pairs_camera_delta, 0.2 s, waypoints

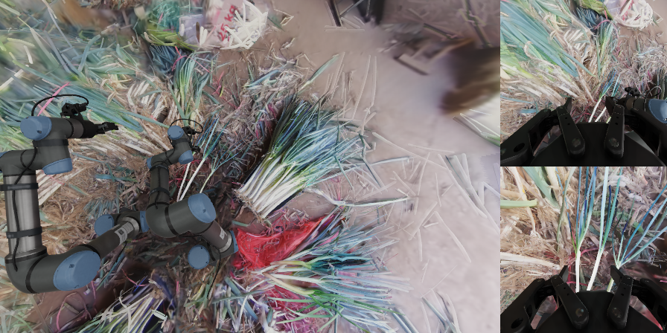R -387 -105 1296, -3 22 98, 97 23 -2, 83. L -657 -173 927, 8 -17 98, 96 -24 -12, 67. Camera 1489, -1 -21 -98

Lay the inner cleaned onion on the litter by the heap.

R: position x=+21 y=+8 z=-47 rotation rx=+0.2 ry=+0.0 rz=+0.0 grip=+5 | L: grip=+1
